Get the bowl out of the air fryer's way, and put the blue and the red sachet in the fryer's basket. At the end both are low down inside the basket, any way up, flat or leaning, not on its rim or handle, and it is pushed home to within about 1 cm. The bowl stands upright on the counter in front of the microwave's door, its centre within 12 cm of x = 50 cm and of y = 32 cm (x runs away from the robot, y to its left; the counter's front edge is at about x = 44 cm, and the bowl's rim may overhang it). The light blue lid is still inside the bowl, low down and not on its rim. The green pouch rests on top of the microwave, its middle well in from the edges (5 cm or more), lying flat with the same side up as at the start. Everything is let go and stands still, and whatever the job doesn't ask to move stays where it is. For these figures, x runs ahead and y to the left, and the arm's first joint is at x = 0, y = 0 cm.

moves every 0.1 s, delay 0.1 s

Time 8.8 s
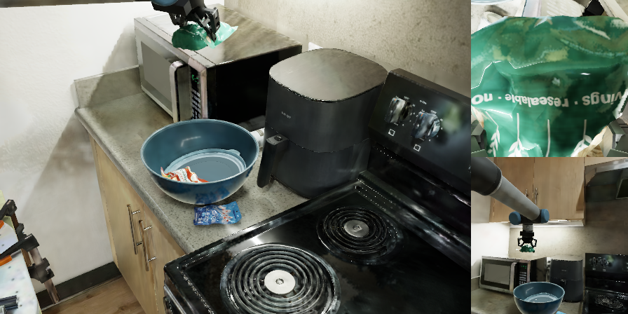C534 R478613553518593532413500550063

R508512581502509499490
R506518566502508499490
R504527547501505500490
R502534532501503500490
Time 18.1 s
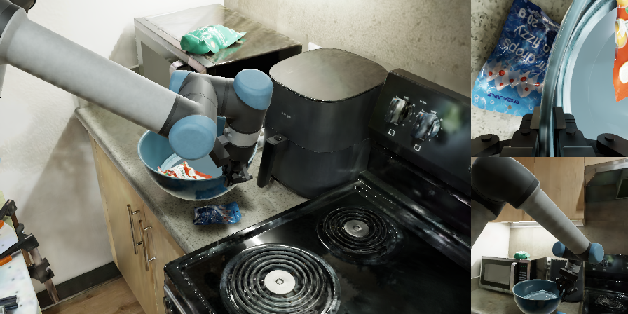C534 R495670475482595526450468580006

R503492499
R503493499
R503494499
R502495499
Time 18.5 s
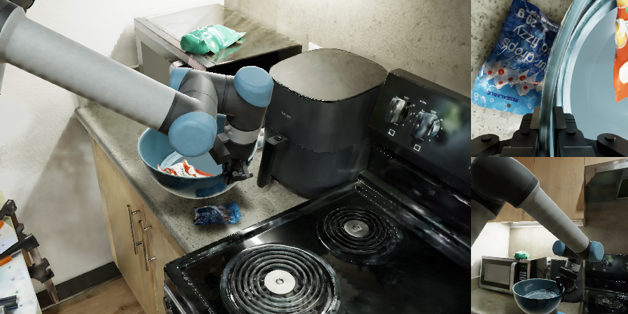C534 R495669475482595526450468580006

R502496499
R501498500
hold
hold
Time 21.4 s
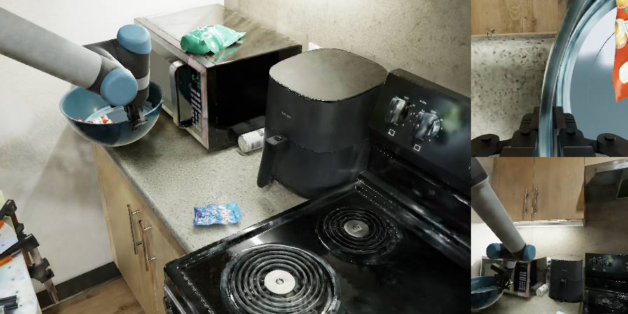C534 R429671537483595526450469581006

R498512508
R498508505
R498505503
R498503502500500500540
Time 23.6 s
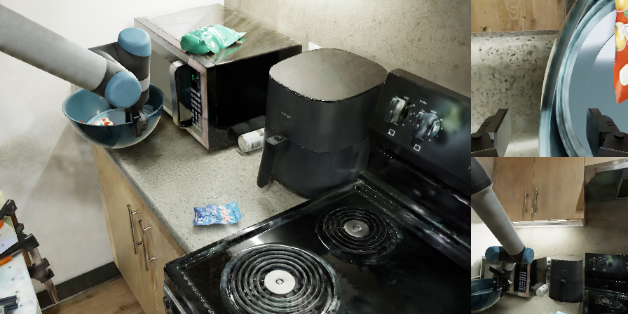C534 R428673540483595526450469581050

R510459485
R520459476497503499460
R528464467494505498460
R542479454488509496460
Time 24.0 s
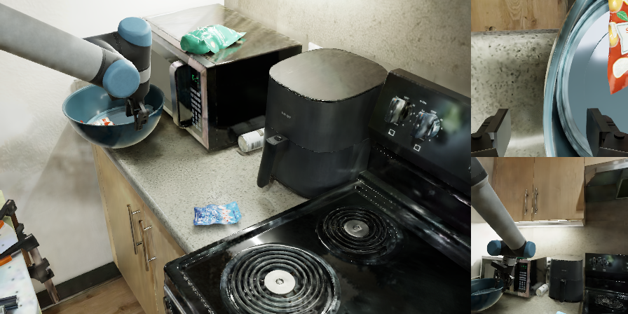C534 R431665537484595525450470581050

R554493442483512495490
R564503432480515494464
R571509426477517494478
R574513422476518493490
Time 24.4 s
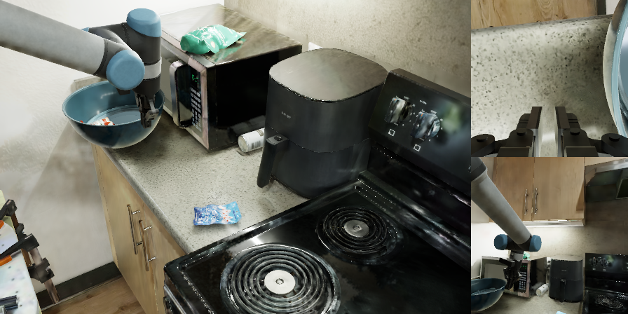C534 R444662522490599513458485589010

R576515420475518493490
R576517418475518493500
R577517418474518493500
R576517418474518493500
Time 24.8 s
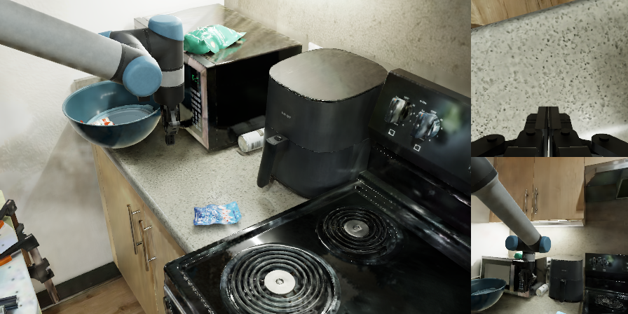C534 R463665504497600493471506596001

R576517419474518493499
R570516424476517494499
R566515429478516494499
R556513439481514495499
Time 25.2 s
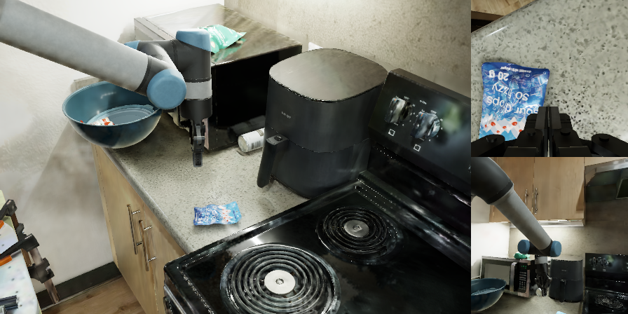C534 R480669485501596472486527595001

R547512447484512496499
R535509460488509497499
R526508470491507498499
R516506480494504499499
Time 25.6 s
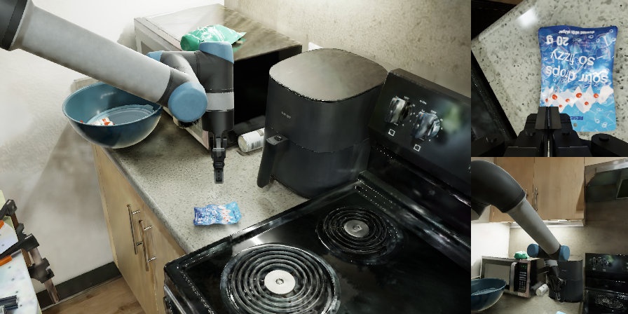C534 R491671474501592461496540592001

R510505487497503500499
R505504492
R503503495
R501503496
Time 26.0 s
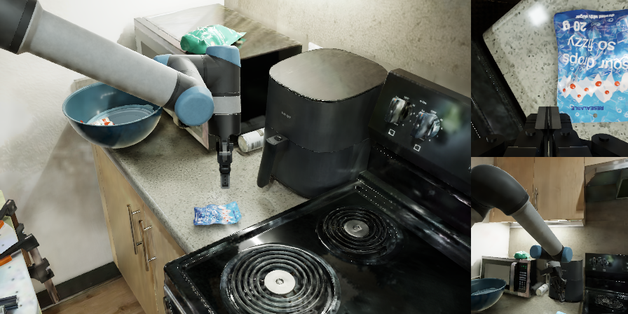C534 R494671472501591458498542591001

R501503497
R500503497
R500502498
hold
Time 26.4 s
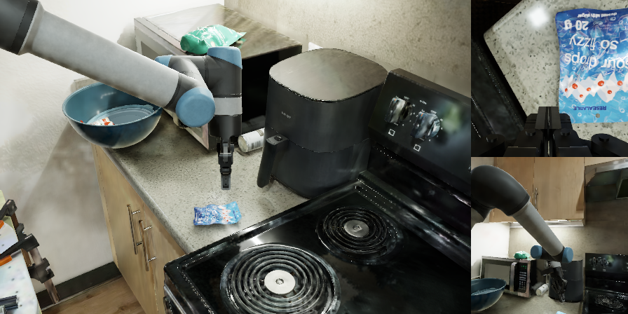C534 R494672471500591458499542591001

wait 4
R499504498
R498508494
R496521485
R493532477
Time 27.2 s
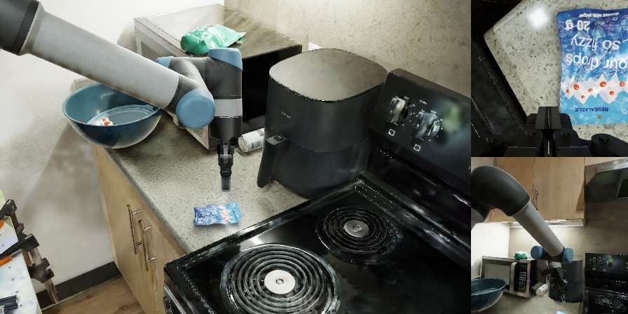C534 R494673470500591458499542591001

R492539472
R491543470
R492540474
R494537479
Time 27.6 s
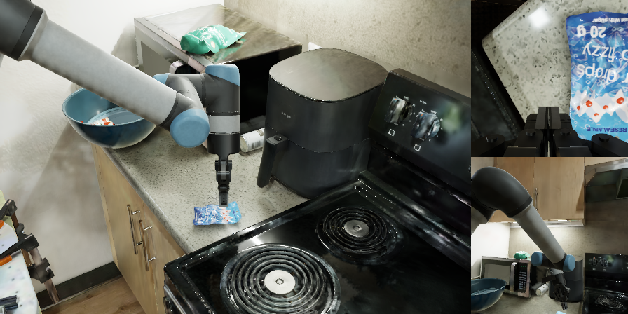C534 R492681464500591458499542591001

R496534485
R497532490
R498528493
R499524496
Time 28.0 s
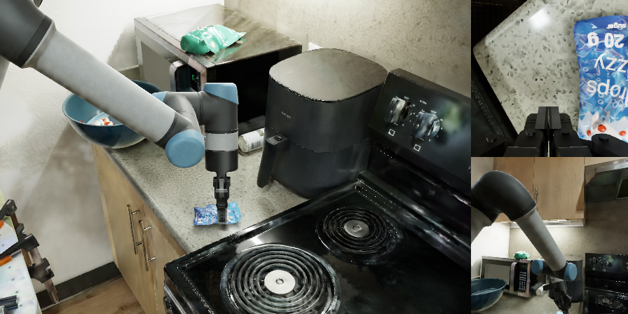C534 R492690460500591458499542591001

R499517497
R499511498
R496507505500497500499
R494504511500495500499
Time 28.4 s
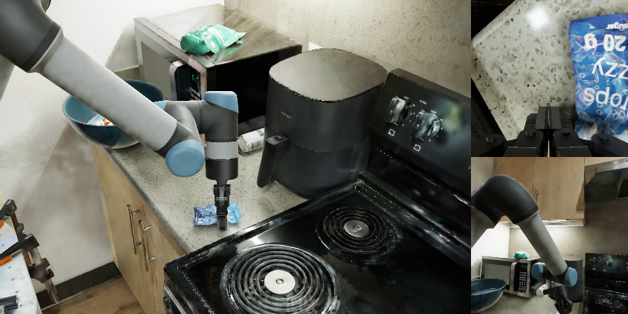C534 R492693460500591458499542591001

R487503526500489500499
R482502541500484500499
R475501553500480500499
R470499561500477500499
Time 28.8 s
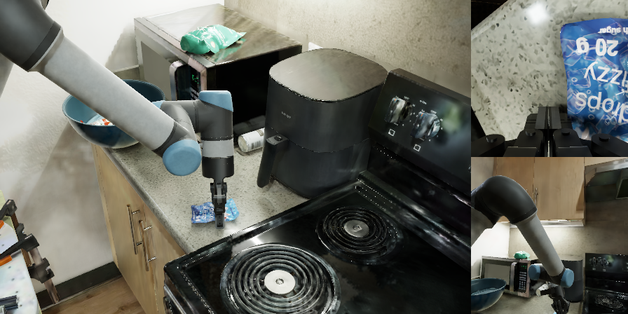C534 R489694464503591458492542590001

R463499565500477500499
R458499567500477500499
R452499567500479500499
R448499566500481500499
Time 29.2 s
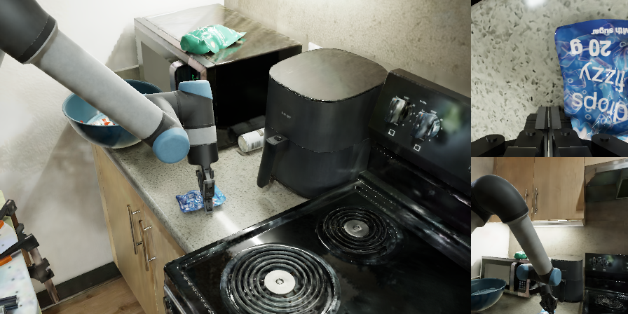C534 R482694479511591459476542588001

R449499560500483500499
R452499554500486500499
R461499542500489500499
R470499532500491500499
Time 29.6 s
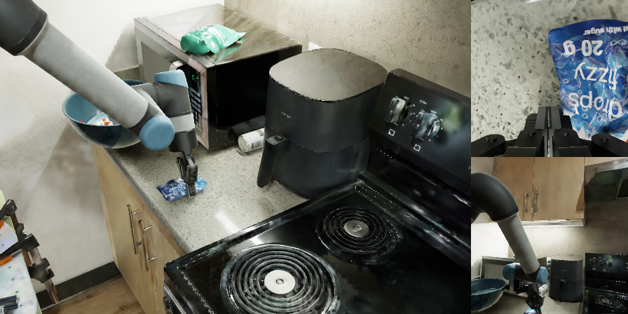C534 R469694495517591461463542583001

R480499521500494500499
R487499513500496500499
R492499508
R495499504
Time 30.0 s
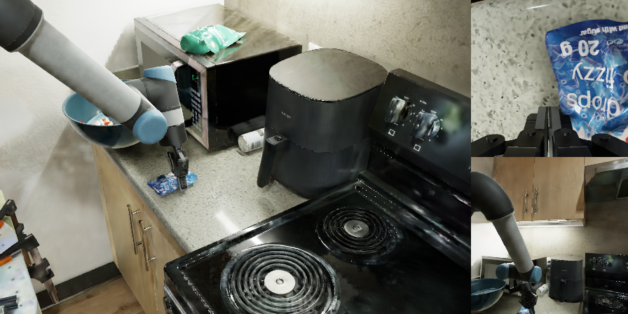C534 R465694500518591462459542581001

R496499503
R497499502
R498499501
hold
